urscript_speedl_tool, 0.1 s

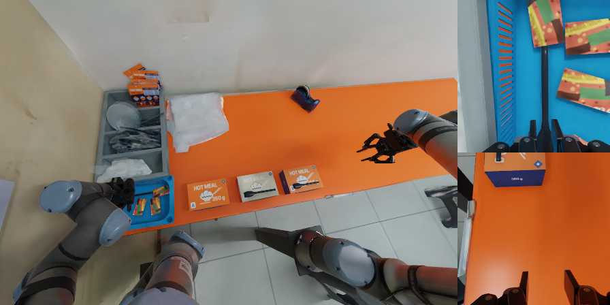R 677 633 274, -34 94 -6, -17 0 98, 41. L -364 719 95, -3 99 14, 17 14 -98, 19. Camera 777, 8 92 39, 100 -9 0

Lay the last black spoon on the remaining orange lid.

speedl(in_tool([0.000, 0.000, 0.000, 0.00, 0.00, 0.00]), a=5) # right
rq_move(137) # right
speedl(in_tool([0.001, 0.007, 0.049, 0.00, 0.00, 0.00]), a=5) # left
rq_move(197) # left
